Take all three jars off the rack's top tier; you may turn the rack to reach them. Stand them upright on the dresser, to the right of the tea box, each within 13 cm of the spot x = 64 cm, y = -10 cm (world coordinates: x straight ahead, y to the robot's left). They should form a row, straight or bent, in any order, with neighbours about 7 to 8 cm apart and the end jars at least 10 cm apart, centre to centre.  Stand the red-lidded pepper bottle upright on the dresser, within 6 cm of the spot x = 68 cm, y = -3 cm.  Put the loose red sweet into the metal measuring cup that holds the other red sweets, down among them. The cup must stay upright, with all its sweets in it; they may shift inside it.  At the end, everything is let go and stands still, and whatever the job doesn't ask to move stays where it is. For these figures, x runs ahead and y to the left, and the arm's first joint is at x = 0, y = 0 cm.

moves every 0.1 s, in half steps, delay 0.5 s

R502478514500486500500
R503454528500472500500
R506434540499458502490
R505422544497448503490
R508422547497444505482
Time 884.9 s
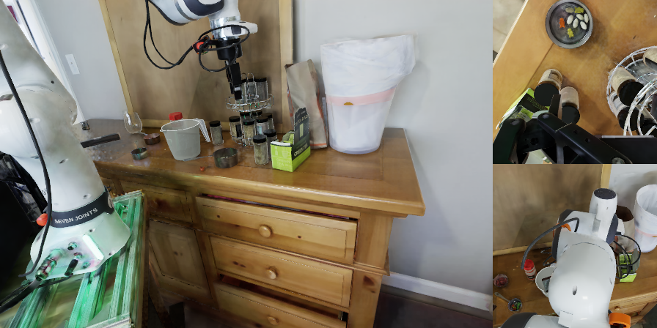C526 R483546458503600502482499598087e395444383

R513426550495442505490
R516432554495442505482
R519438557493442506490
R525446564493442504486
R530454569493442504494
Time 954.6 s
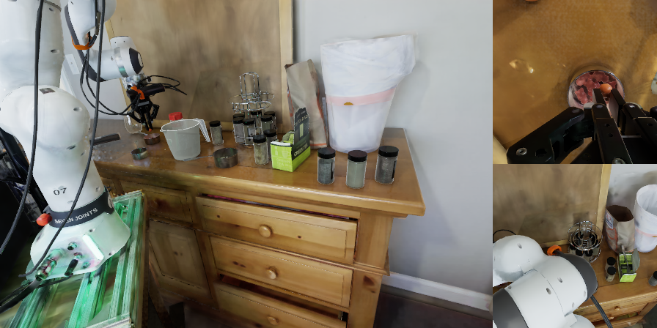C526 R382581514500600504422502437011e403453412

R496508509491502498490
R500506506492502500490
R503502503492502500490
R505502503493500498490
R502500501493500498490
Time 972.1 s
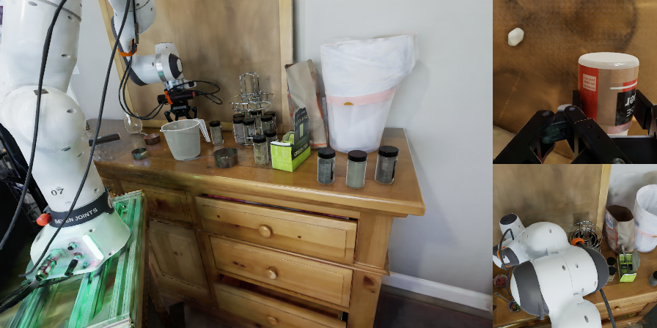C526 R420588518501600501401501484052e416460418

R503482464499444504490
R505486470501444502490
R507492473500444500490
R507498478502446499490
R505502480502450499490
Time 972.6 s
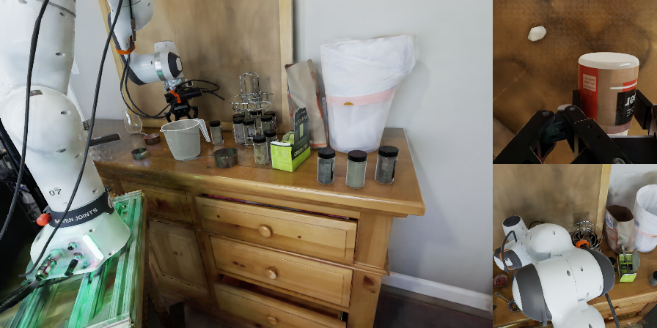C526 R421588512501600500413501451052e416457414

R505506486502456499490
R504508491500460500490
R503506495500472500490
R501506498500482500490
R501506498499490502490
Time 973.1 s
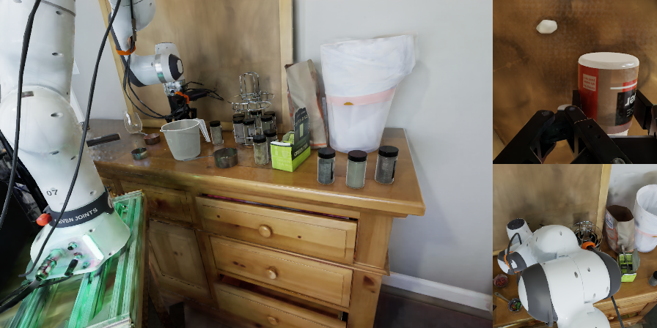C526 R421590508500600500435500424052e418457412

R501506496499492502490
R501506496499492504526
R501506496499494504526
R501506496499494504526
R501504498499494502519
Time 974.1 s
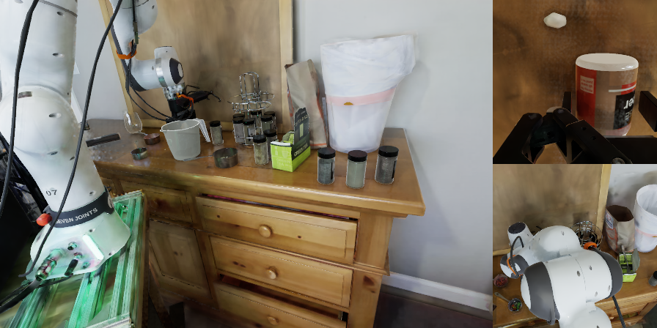C526 R422593507500600500445500416077e419457412

R501494502
R502494499
R502496499
R487494507493500489500
R473492515486500479500
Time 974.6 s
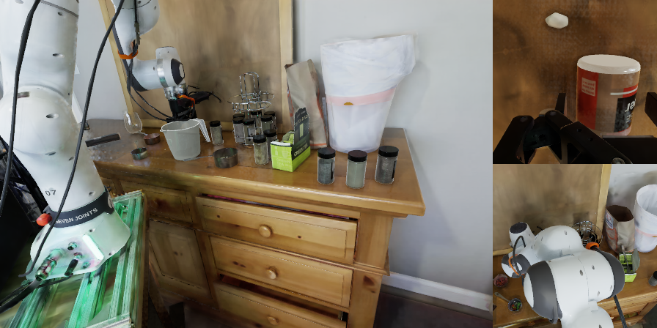C526 R422592507499600500446500416078e420458412

R460492523477502467500
R456494528475504461500
R462498529479504466500
R474506526479506468500
R487512522480508470500
R495516520482508472500
R495518520485506475500
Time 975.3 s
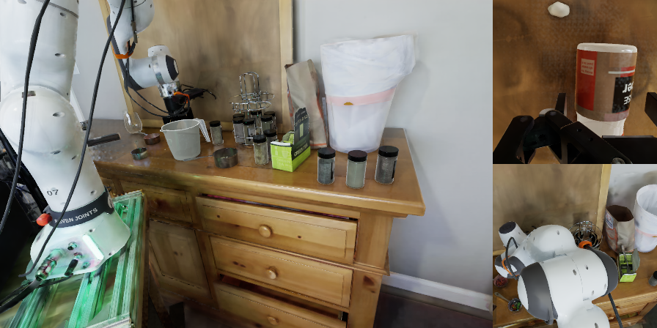C526 R417590509512599493448500414078e416459415

R494518518482506472500
R494516516479506466500
R492516517481506468500
R492518517480506464500
R495520514478506462500
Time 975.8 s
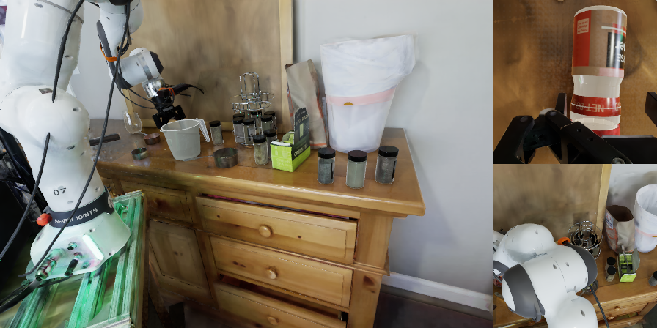C526 R412589512529594483449500414078e411463424

R499518513484506471500
R499518513491506480500
R505514511497506488500
R508510508497506490500
R507506504498506492500
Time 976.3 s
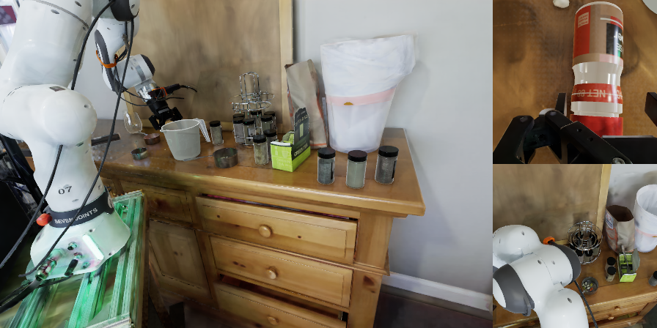C526 R410589513547583471449499414078e406470433

R505506503498504492500
R501508502500504494500
R499508502
R498504501
hold
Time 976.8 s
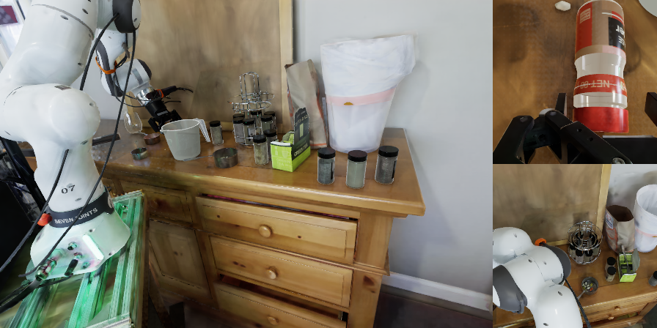C526 R411590514550580468448498415078e404474437

hold
hold
hold
hold
hold
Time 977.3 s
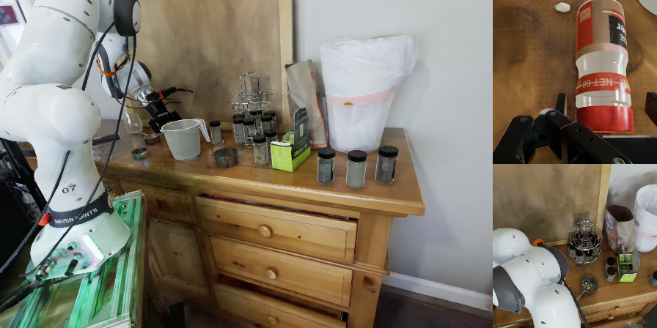C526 R410591515552579467446500416078e403475439

R495498505
R493498512
R492498510
R492500508
R493502506498498501460
R495504503498500501460
R497504503498500501460
R497504503498500501460
R497504503498498501460
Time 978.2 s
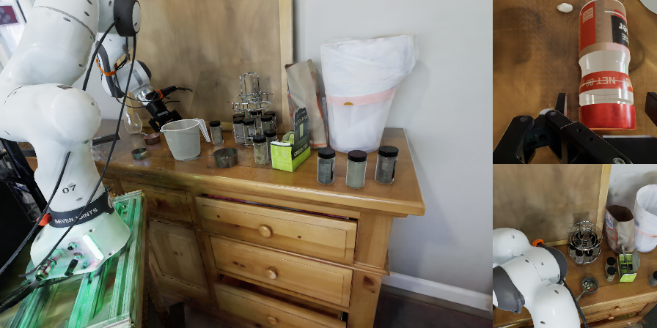C526 R410590516552579467446501416078e403476439

R497504503499498502460
R499504502499498502460
R499504502499498502460
R499504502
R499504502
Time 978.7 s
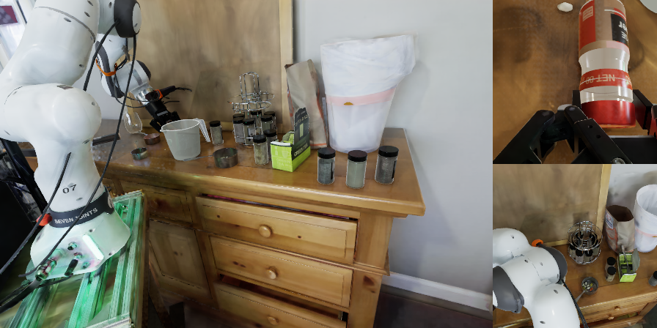C526 R410591516552579467446501416052e403476439

R496504501
R496504501
R496474501
R498444501
R498400501
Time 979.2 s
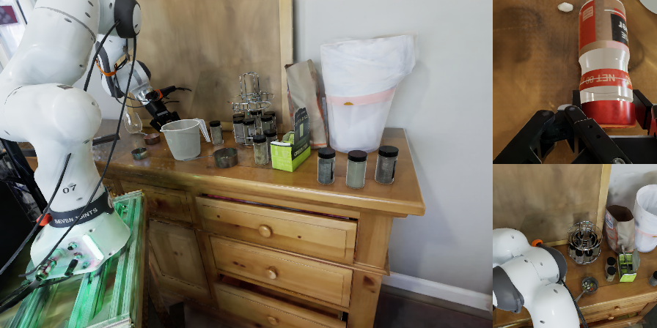C526 R410591516552578466446500416052e403476440

R502362493
R510332483
R516318475
R515364471
R511416470
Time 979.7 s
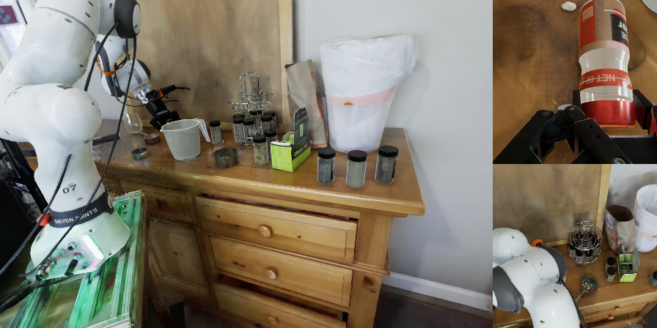C526 R410588518552579467447500415052e402475438

R507462471
R505488470
R504494474
R503492481
R501488489
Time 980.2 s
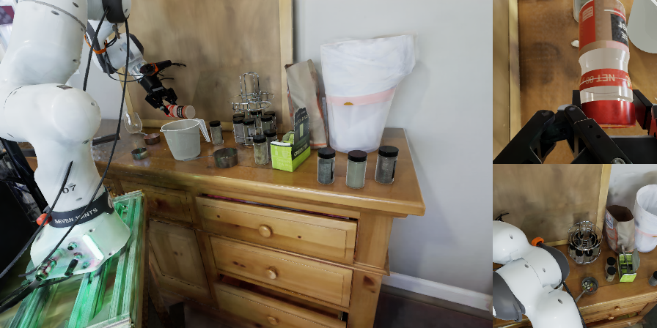C526 R411562519553579468447501415052e401468432

R498488494
R498492499
hold
hold
R501504504
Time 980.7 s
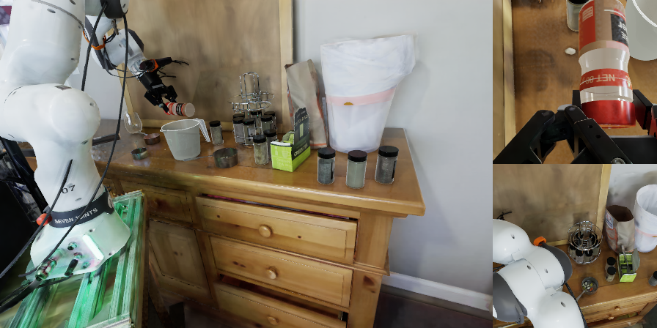C526 R412562516551579466446499416052e401466430

R501504504
R501504504
R501504504
R501504504
R501504504
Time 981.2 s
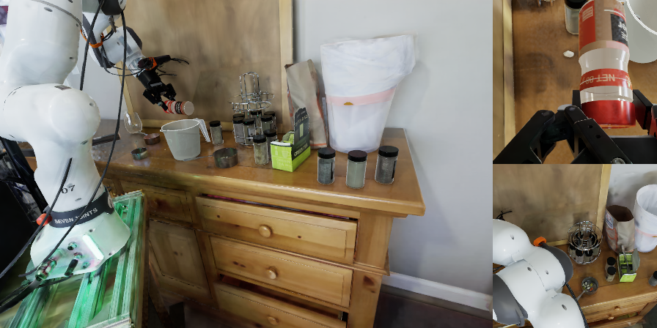C526 R412560515552579466446499416052e401464428

R501504504
R499504504
R518462497502502501490
R537420492503504503490
R564394475506508507490
R583380460507510511490
R585398445507510511490
R582426433507510511490
R571452432506508509490
R565472433509508510490
R565480431511510512490
R565480431513510511490
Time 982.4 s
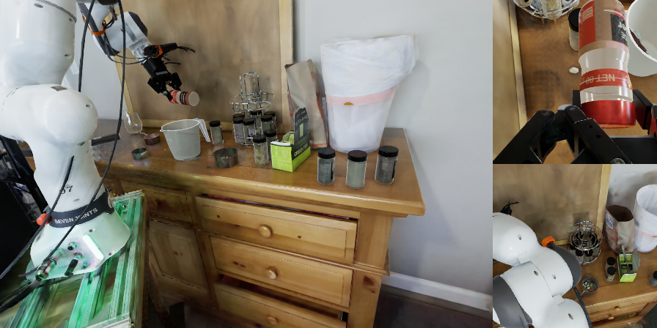C526 R423546513546582467442500419052e403459421

R568480426516512512490
R567480425516514512490
R563482424518514512490
R563484424518514512490
R560484422518514512490
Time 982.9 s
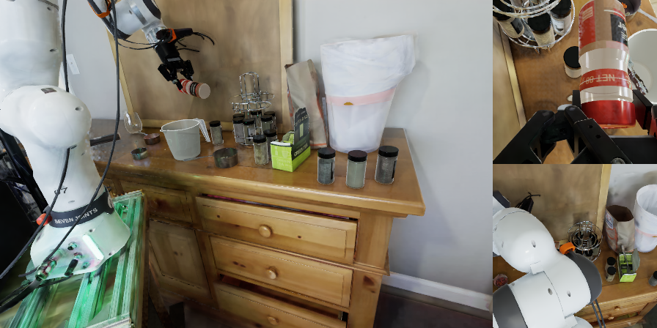C526 R437540502536587467435498424052e403452408

R559486425518514512490
R559486425520516511490
R559486425520516511490
R557486427520516511490
R557486427521514511490
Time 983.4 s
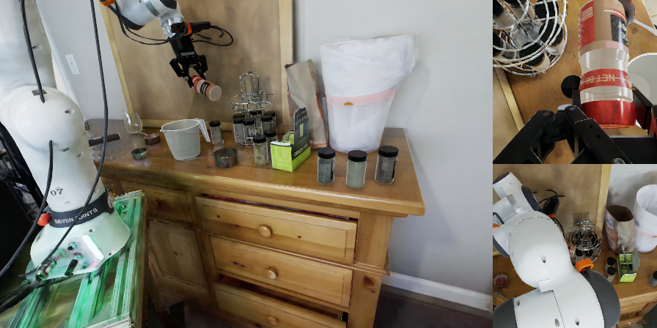C526 R450537490524593472427498432052e400447397

R560488429521514511490
R558488429521514509490
R558486431521516509490
R559486433521516509490
R559486435521516509490
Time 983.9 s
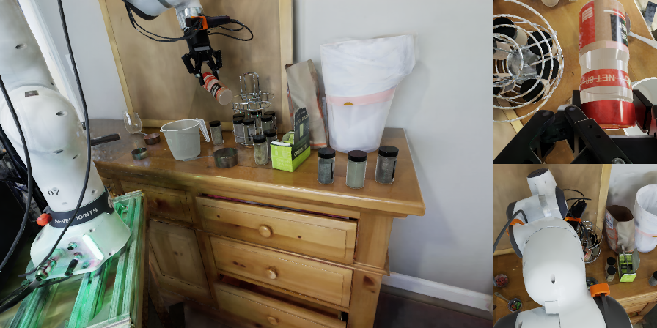C526 R463535477512597480419498442052e397444388

R562484438523516508490
R565484440523516508490
R563484442522516507490
R566480443522516507490
R567478447522516507490
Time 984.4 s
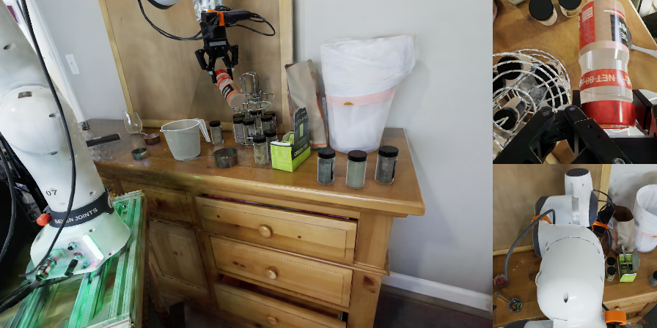C526 R476532464503600492412498452052e395444382

R568476451522514507490
R574470458522514505490
R580466465522516505490
R581464470522516505490
R587466475522516505490
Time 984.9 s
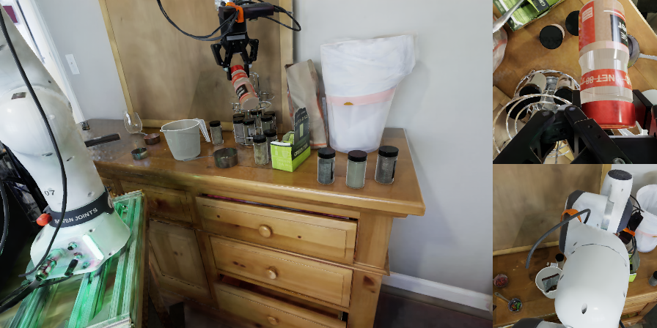C526 R489530452497600505407499463052e395443378

R591466478522516507490
R592468480520514507490
R596470481520514507490
R597472483520514507490
R593472484520514507490
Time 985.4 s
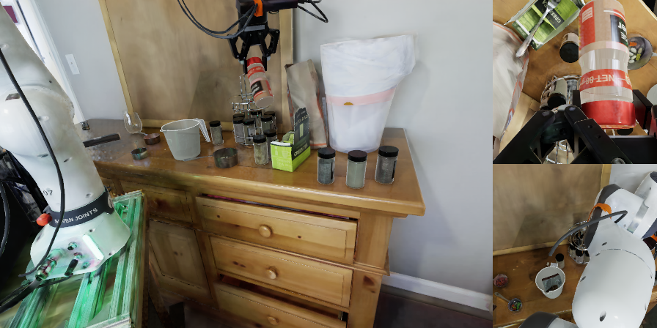C526 R502524443495598520403501474052e398444377

R594480481520512507490
R596486481520512507490
R596490481520512507490
R595504477520512505490
R594516473520514505490
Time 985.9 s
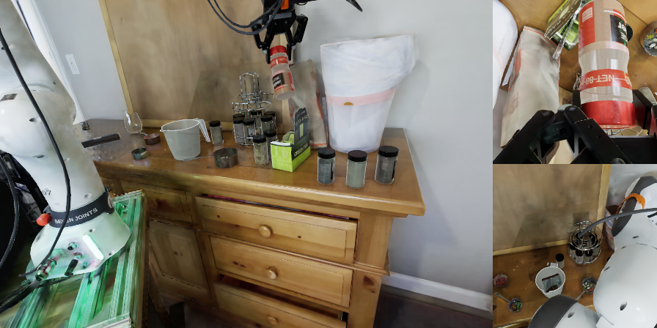C526 R519518438497594535401502487052e406445378

R590526472520514505490
R586540471521514503490
R582552472523514500490
R578558473522514498490
R571568477520514497490
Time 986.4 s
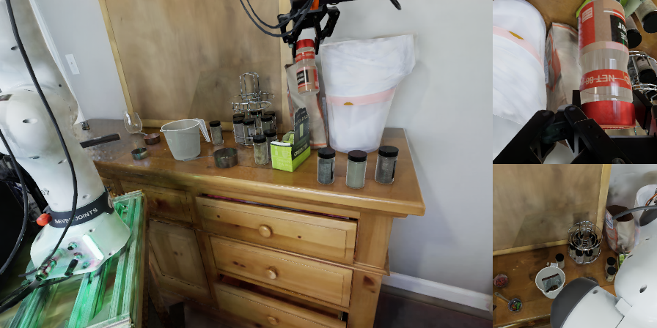C526 R535517433500588548400501499052e416447380

R563576479520516497490
R553580482519516495490
R542588485519516495490
R531592486519516495490
R524592490519516495490
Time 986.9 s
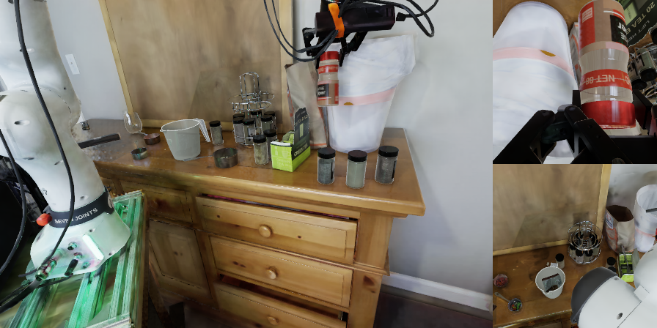C526 R548526426505580560401499510052e426451380

R517594494517514494490
R514596496515512494490
R510590499513510495490
R507568502509508496490
R505556503507506496490
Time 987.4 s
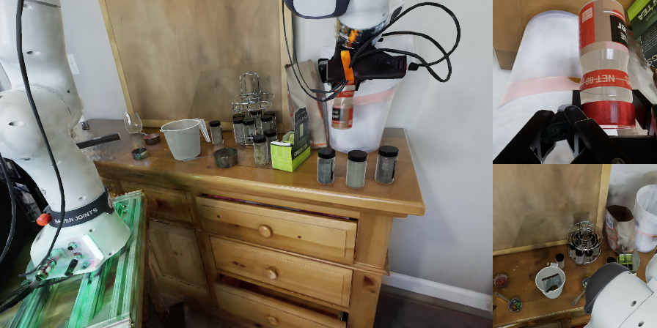C526 R556542422514570569402499521052e433455380

R503546503505504497490
R501542504
R501538504
R501534504
R503530505
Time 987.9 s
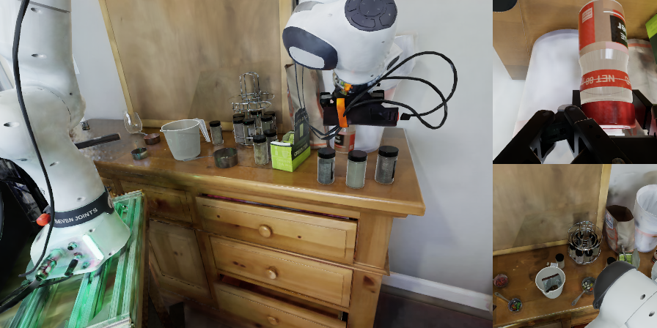C526 R558557421521564574404499529052e439458380

R503528505501500498490
R503526505
R503526503501502498490
R503524503
R501518504
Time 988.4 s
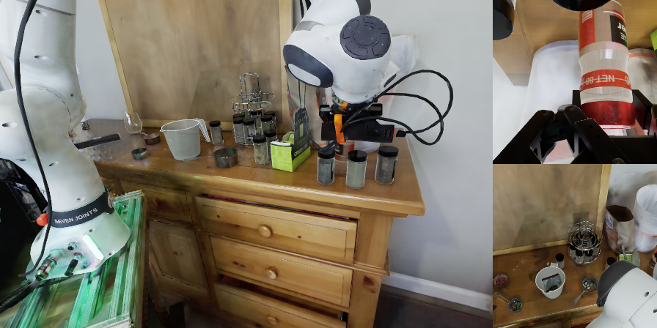C526 R558563421522563575405498530052e441460380

R499514504
R499510504
R499508504
R499506504
R499506504
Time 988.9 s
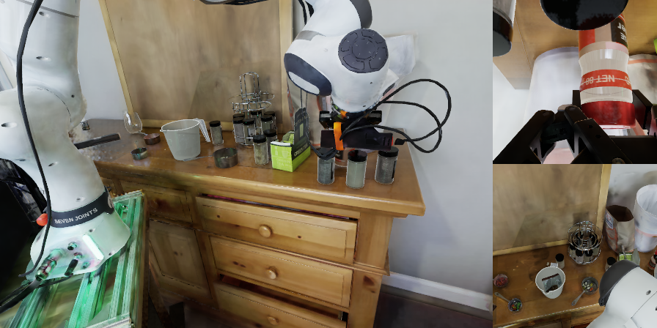C526 R558567421523562575405498531052e443461380

R499506502
R500506500
R500504500
hold
hold
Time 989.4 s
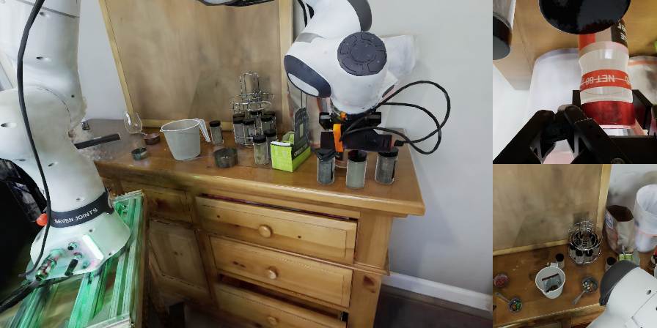C526 R558567422523562575405499531052e443462380

hold
hold
R500506500
R500512500
R500512500
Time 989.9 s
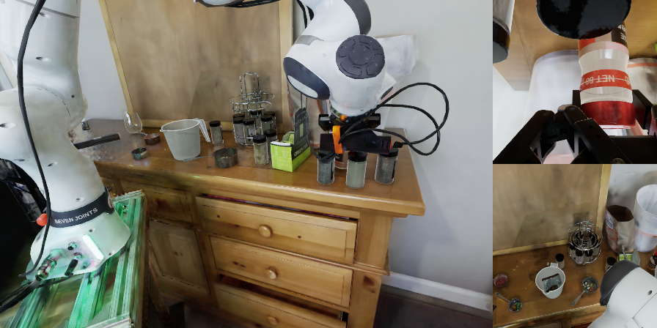C526 R558568422524562575405499531052e443462380

R500510500
R500506500500500500524
R502502499500500500524
R502502499500500500524
R502502499500500500517
R502502499500500500508
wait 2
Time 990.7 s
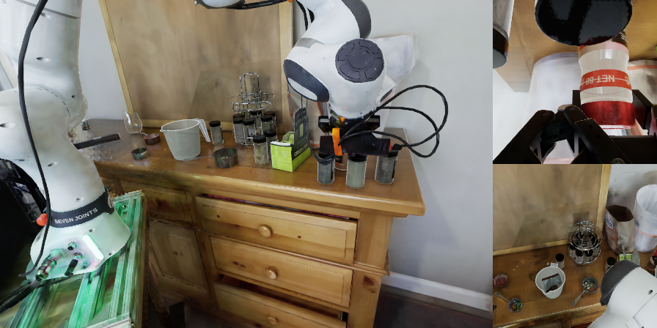C526 R558569422524562575405499531059e444462380

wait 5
R502476501
R502452499
R491420498
R478396495
R456382491
R434376486500498506500
R430412487500498508500
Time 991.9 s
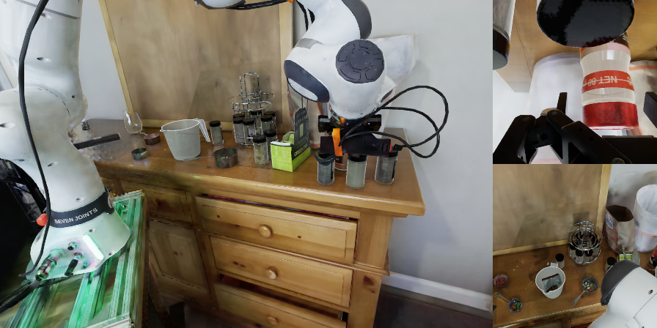C526 R559568422525561575405501531076e442461380

R437450488500498508500
R446484491499496511500
R455502493499496511500
R464506495499496511500
R466502496499496511500
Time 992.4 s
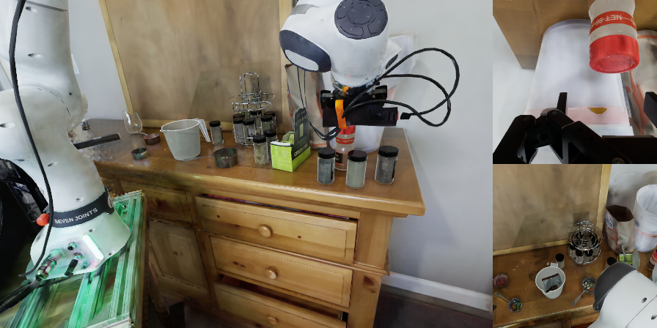C526 R559549421528560575405504532076e436457379

R474496494500498508500
R482492496
R489492499
R496496501
hold
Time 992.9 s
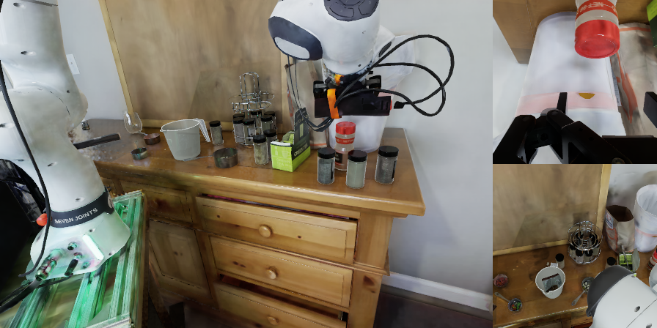C526 R554548421525561575405502531076e431453378

R502504501
R502504501
R502504501
R504502501
R504502501
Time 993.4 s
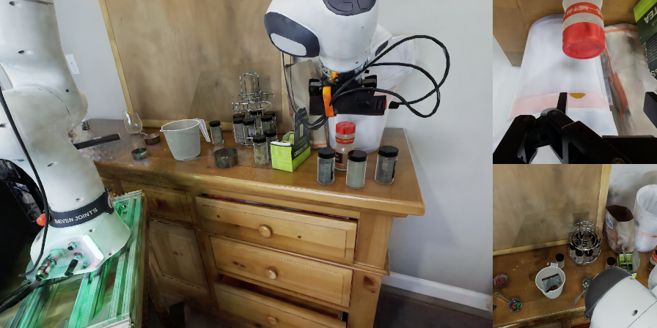C526 R552547420524561575405500531076e429453377

R504502501
R504502501
R504502501
R504502501
R504502501
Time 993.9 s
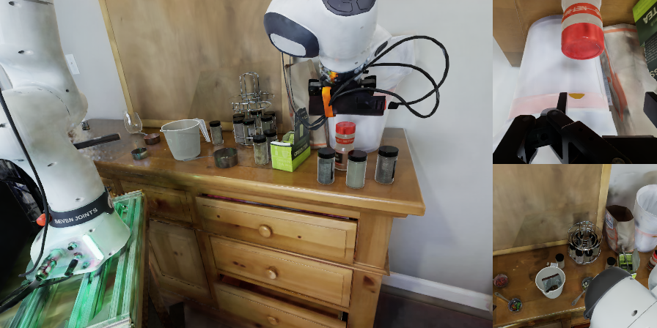C526 R551547420524561575405499530076e429453377

R504502501
R504502499
R504502499
R504502499
R504500501
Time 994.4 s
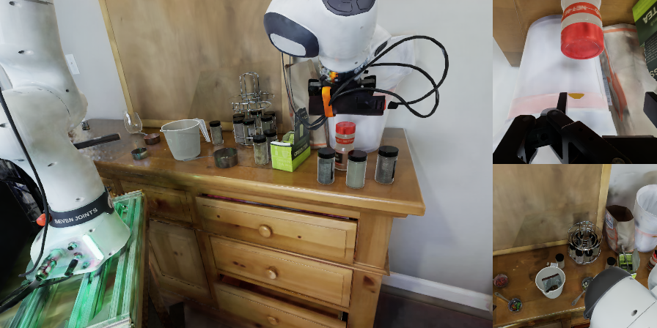C526 R551547420524561575405499530076e429453377

R504500501
R504500501
R504500501
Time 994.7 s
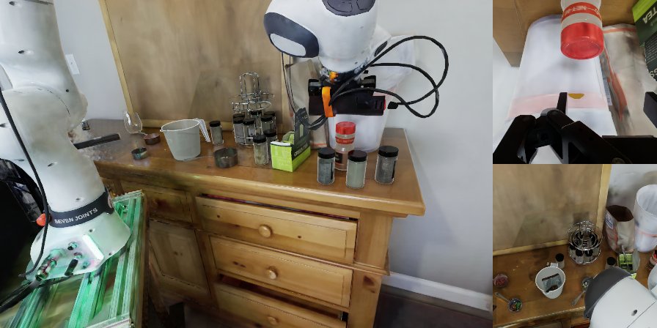C526 R551547420524561575405499530076e429453377

done
